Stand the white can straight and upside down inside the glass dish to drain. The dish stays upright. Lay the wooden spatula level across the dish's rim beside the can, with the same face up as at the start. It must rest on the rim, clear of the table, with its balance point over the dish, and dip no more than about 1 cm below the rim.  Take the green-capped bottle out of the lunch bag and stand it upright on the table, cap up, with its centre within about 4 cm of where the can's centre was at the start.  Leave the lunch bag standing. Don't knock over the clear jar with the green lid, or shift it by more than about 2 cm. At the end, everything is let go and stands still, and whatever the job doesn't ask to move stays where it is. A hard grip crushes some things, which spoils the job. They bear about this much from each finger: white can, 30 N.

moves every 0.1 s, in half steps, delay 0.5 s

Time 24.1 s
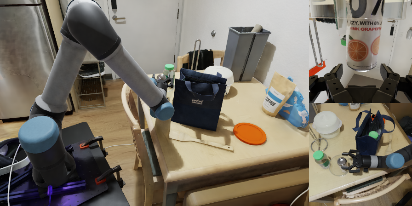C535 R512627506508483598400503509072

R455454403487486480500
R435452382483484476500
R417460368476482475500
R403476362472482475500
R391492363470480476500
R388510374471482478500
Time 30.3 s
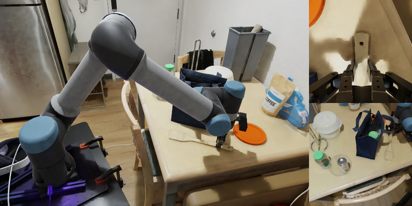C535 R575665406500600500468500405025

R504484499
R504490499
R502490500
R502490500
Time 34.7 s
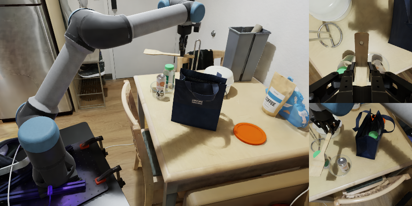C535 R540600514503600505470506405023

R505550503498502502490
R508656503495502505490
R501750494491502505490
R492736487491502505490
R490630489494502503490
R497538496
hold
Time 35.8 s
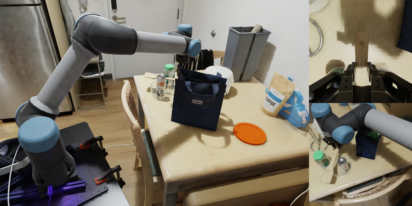C535 R540639513500600500468500405023

R500528500
R500526500
R500524500
R500524500
R500522500
R500516500
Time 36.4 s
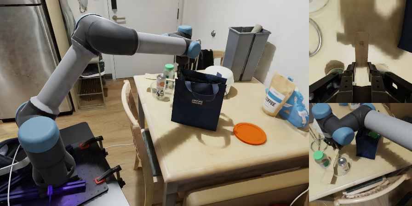C535 R540641513500600500468500405023

R498510500
R498506500
R498506500
hold
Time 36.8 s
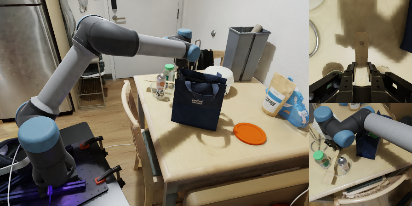C535 R540645513500600500468500405023

hold
hold
R500502500500500500517
R500500500500500500517
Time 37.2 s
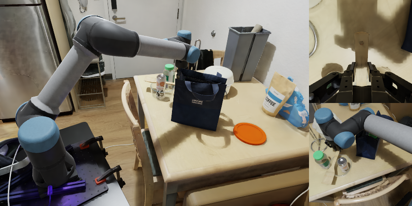C535 R540646513500600500468500405023

R500500500500500500517
R500500500500500500510
R500486500
R500474500
R500464500
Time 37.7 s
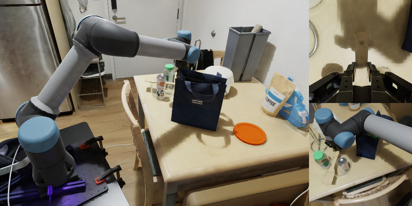C535 R540647513500600500468500405026

R502458500
R502466502
R502476502
R502484502
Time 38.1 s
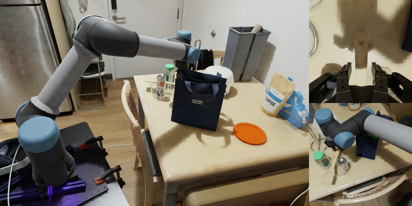C535 R540646513500600500468500405040

R504484501
R504486501
R504486501
R502490500
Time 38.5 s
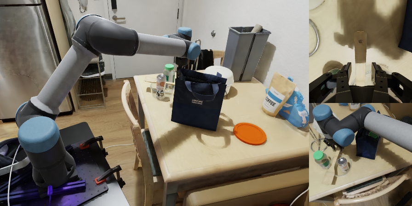C535 R540642513499600499468499405040

R502492500
R502496500
hold
hold
hold
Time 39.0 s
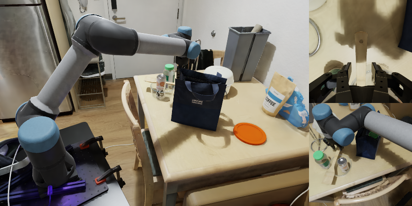C535 R540641513500600500468500405040

R503486494500504500500
R513450476500520500500
R524402452502540498500
R531360429502560498500
R527336416503570495500
R520328408504574497500
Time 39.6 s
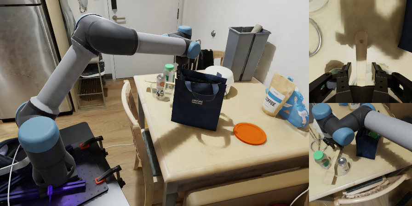C535 R540641513500600500468500405040

R512340410504570497500
R506370423504558497500
R501416449502538498500
R499460476500516498500
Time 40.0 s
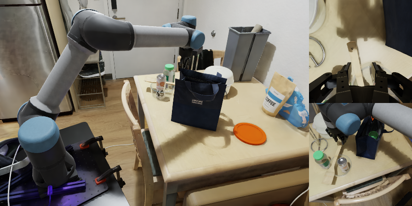C535 R544623504501600500445501417040

R499490494
hold
hold
hold
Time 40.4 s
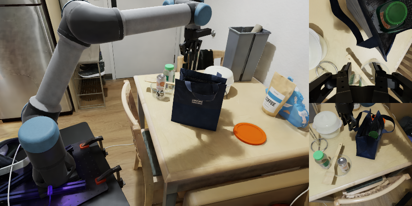C535 R546596489503600502417504445040

R500502486500508502500
R505510447500528502500
R506520396501554504500
R503530358501572504500
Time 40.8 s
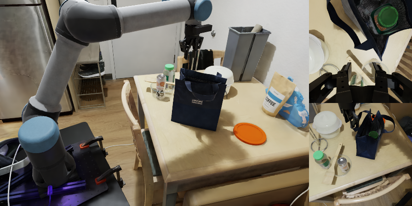C535 R546593487504600501414504449040

R496532349501578506500
R488532366501570504500
R488522409499550504500
R492512457498524502500
R498504488500506500500
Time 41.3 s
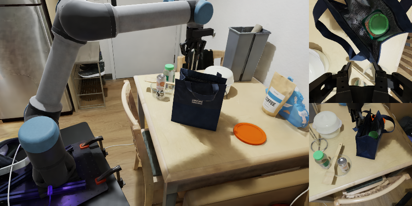C535 R547596476502600501405503468040

hold
hold
hold
hold
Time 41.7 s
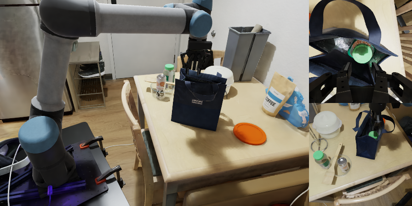C535 R545600455500600500400500506040

R500514500500500502526
R502526500500500500526
R502536502500500500525
R502538502500500500513
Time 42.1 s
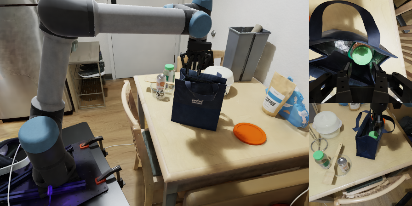C535 R545600454500600500400500507040

R500536502
R500538502
R500540500
R500540502
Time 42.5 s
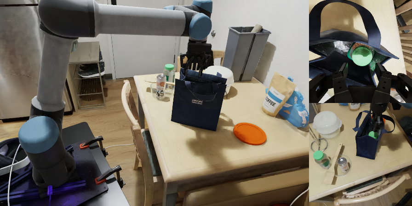C535 R545603454500600500400500507059

R500540500
R500540502
R498540500
R498538502
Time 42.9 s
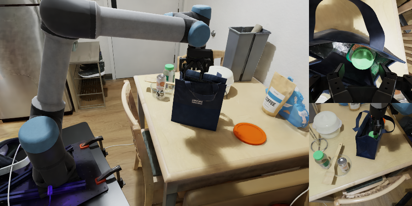C535 R545608454500600500400500507066

R498534502
R500532502
R500524502
R498516502
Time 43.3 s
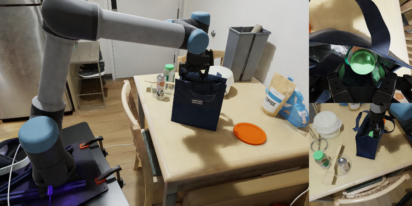C535 R545614454500600500400500507066

R498510502
R498510500
R500508502
R500508502
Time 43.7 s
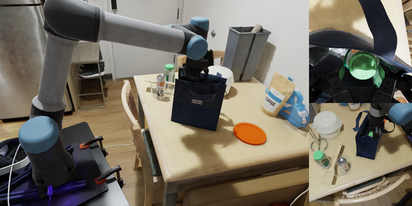C535 R545619454500600500400500507066

R500504502
R498502500500500500489
R498502500500500500489
R498500500500500500490
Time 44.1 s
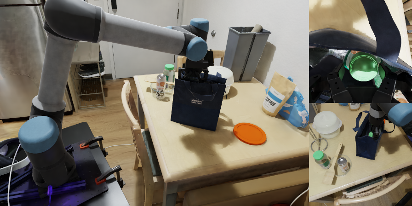C535 R545620454500600500400500507066

hold
R500490500500500500460
R504482499500500500460
R508474499500500500460
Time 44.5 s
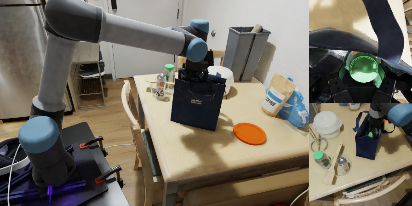C535 R545621454500600500400500507061

R514468498
R516466498
R518466498
R512478498
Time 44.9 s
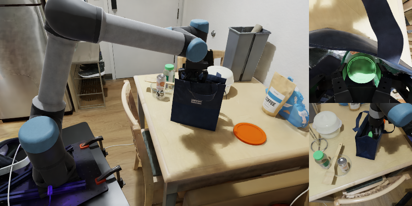C535 R545620454500600500400500507055

R508488497
R504498497
R504498497
R504498497
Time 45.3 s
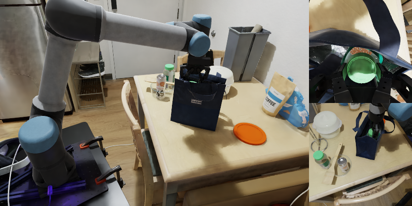C535 R547615454500600500400500507055

R504498497
hold
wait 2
R502490502
R511464505
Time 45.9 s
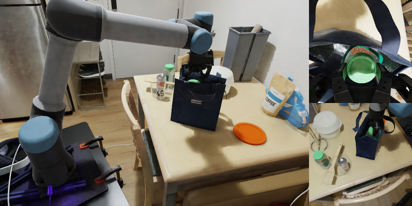C535 R548613454500600500400500507055

R519428507
R525392509
R523366509
R515348506
R504342501
R492346497
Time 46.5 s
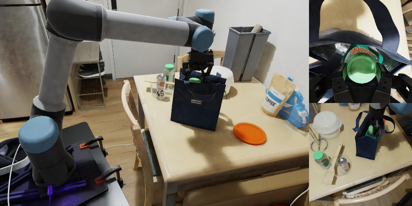C535 R549609454500600500400500507055

R483358494
R475378493
R475406493
R481444494
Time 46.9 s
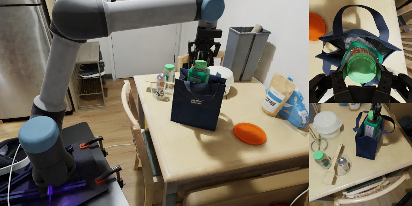C535 R553585456500600500400500507055

R492476497
R498496500
hold
hold
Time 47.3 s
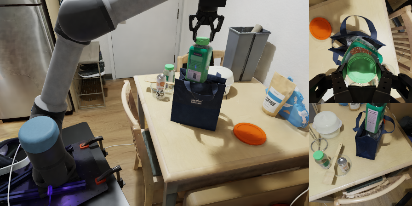C535 R550560455500600500400500507055

hold
hold
R488496504
R455486508500494498490
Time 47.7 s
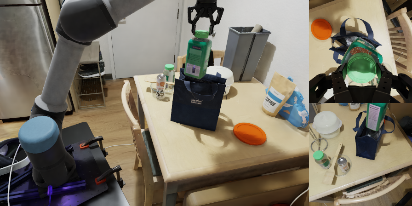C535 R548555454500600500400500507055

R407474515499486496490
R363466517499480492490
R336466514497478490490
R329474505499476490490
R338484496499478492490
R365496490499480492490
R408500492499488494490
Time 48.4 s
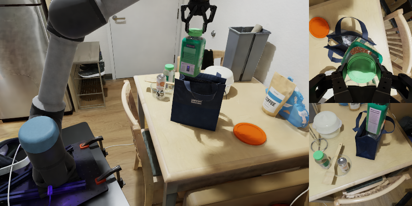C535 R539553456501600500400501502055

R457500496499494496490
R488496498
R498496500
hold
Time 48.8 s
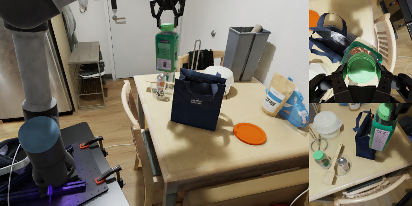C535 R510550457506600499401506488055

hold
hold
R503516508
R516560528500498502490
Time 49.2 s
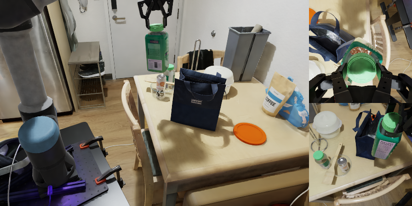C535 R502550456508600499401507485055

R525626553501496504490
R528686573501496508490
R515724581501496508490
R498734575501496510490
R480722561499496508490
R471684542499496508490
R473624526
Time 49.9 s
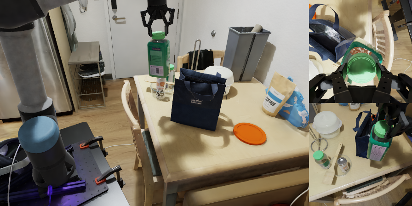C535 R505563462507600500402506483055

R485558510
R494518503
R498504500
R498504500
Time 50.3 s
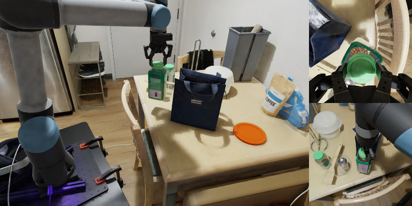C535 R504603474502600500402502481055

R500504500
hold
hold
hold
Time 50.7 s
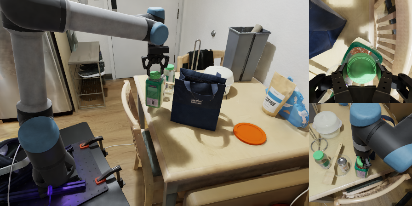C535 R502614476500600500402500480055

hold
R500512500
R500522500
R500528500
R500526500
R500524500
R500522500
R500518500
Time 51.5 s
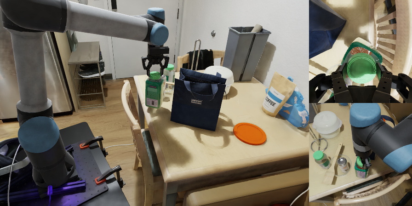C535 R502615476500600500402500480055

R500512500
R500506500
R500502500
hold
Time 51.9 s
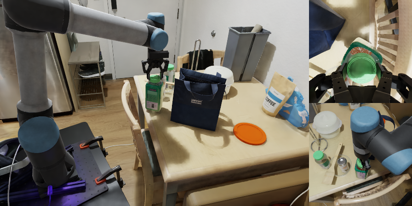C535 R502619476500600500402500480055

hold
hold
hold
R500500500500500500530
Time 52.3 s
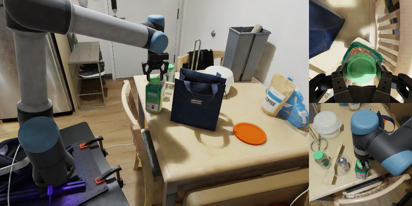C535 R502621476500600500402500480055

R500500500500500500530
R500500500500500500530
R500498500500500500523
R500486500500500500510
R500474500
R500464500
R500462500
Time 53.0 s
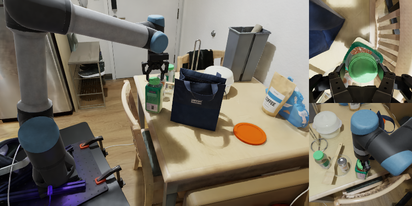C535 R502621476500600500402500480069

R500472500
R500484500
R500492500
R500492500
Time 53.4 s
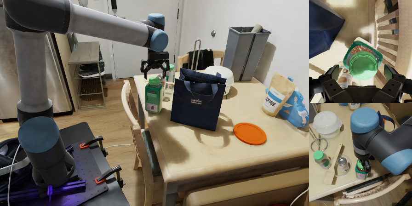C535 R502619476500600500402500480085

R500492500
R500492500
R500494500
hold
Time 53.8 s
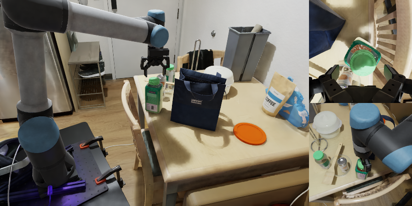C535 R502616476500600499402499480085

hold
R502466502
R502404502
R500378500
R500418498
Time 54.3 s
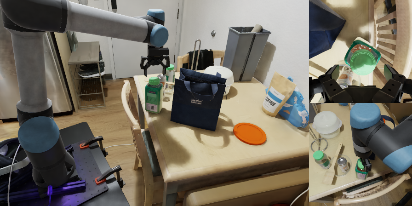C535 R502615476500600500402500480085

R500474500
hold
hold
hold
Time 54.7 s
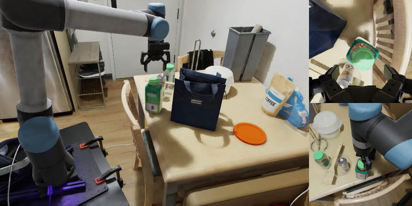C535 R502606476500600500402500480085

hold
hold
hold
hold
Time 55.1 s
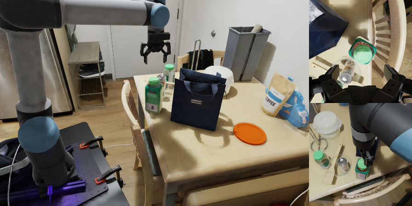C535 R502599476500600500402500480085

hold
hold
hold
hold
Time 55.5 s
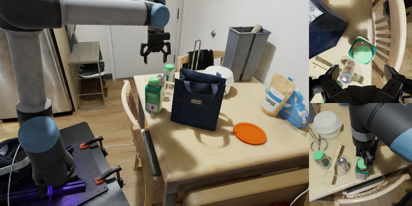C535 R502599476500600500402500480085

hold
hold
hold
hold
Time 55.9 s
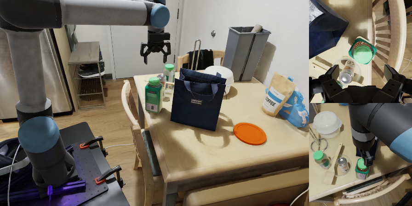C535 R502599476500600500402500480085

hold
hold
hold
hold
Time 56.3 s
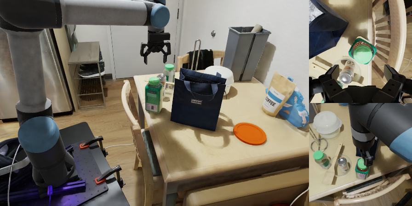C535 R502599476500600500402500480085

done
